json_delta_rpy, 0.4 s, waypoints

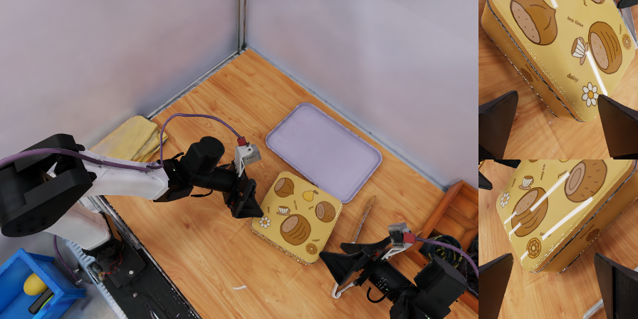R 382 -99 82, 16 94 -32, 74 -32 -59, 86. L 336 119 75, 58 -69 -42, -43 -71 56, 85. Camera 156 2 764, 31 30 -90, 71 -71 0

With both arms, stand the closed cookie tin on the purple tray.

{"right": {"position": {"x": -7.2, "y": 35.7, "z": -19.5}, "rotation": {"roll": -7.2, "pitch": -2.4, "yaw": -6.8}}, "left": {"position": {"x": 16.5, "y": -29.5, "z": -1.2}, "rotation": {"roll": -0.1, "pitch": 0.2, "yaw": 0.0}, "grip": 1.00}}
